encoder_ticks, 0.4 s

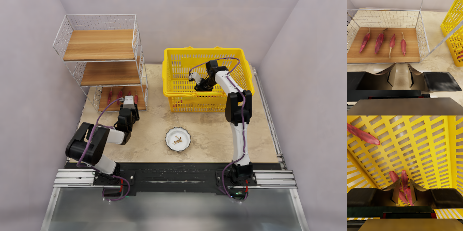R joints 12 138 121 -57 -23 -55, 496 -167 31, 15 42 -90, 94 -35 -1, 33. L joints -16 89 20 50 -17 -7, 368 244 58, 94 3 -34, 4 -100 2, 33. Camera -162 17 957, 48 -1 -88, 0 -100 1
2179,3623,3420,1399,1791,1422,33,1868,3055,2271,2612,1857,1969,33

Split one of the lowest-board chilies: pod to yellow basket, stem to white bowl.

2179,3623,3420,1399,1791,1422,34,1881,3225,2389,2695,1846,1979,34
